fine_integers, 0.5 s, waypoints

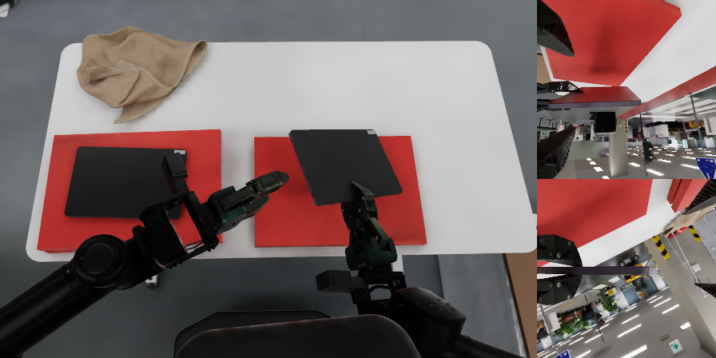R 381 -178 142, 99 12 -12, 16 -46 87, 10. L 373 -38 185, 44 -82 -37, 13 -35 93, 96. Camera 147 15 884, 33 -3 -95, -3 -100 2
38056,-17792,14160,16390,11131,15554,986,37319,-3766,18539,19174,4271,3590,9560

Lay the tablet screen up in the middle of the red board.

38604,-17406,13386,15210,11694,15028,0,37253,-3834,18529,19176,4279,3570,9536
